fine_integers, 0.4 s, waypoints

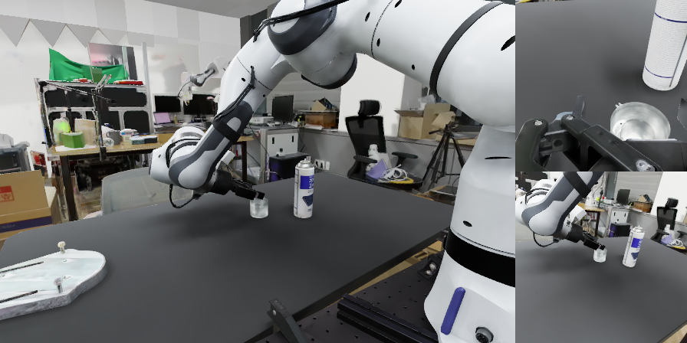R 616 18 77, -5 -93 -36, -100 7 -4, 87. Camera -125 439 358, 84 -48 -24, -49 -87 0
61608,1757,7742,14076,-15429,10003,8747

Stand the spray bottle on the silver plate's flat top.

56044,-2770,18447,13559,-17957,7286,8771
